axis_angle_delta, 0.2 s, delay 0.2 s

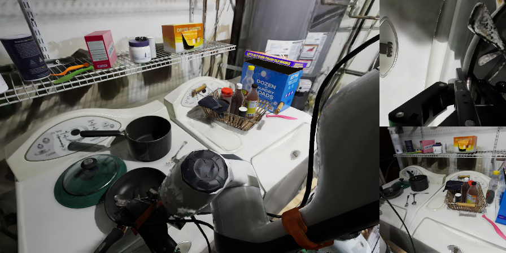R 291 408 39, 42 5 -90, 87 25 42, 9. Camera 13 526 557, 64 -50 -58, -60 -80 3

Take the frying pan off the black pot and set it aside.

position: 0.9 2.1 -0.9; rotation: 0.77 -0.62 0.13 3.0; gripper: 0.0
